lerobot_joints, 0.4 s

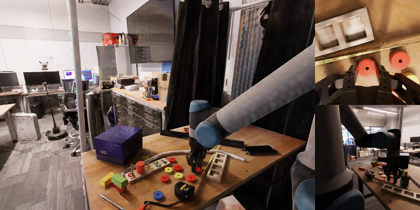R joints -351 -89 -135 -46 90 189, 391 -72 22, 0 0 -100, 1 100 0, 33. Camera 48 473 471, 71 -66 -24, -68 -73 -3
{"j1.pos": -350.8, "j2.pos": -88.9, "j3.pos": -134.8, "j4.pos": -46.3, "j5.pos": 90.2, "j6.pos": 189.5, "grip.pos": 39}

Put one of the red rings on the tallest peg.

{"j1.pos": -350.6, "j2.pos": -87.5, "j3.pos": -134.0, "j4.pos": -48.5, "j5.pos": 90.2, "j6.pos": 189.7, "grip.pos": 1}
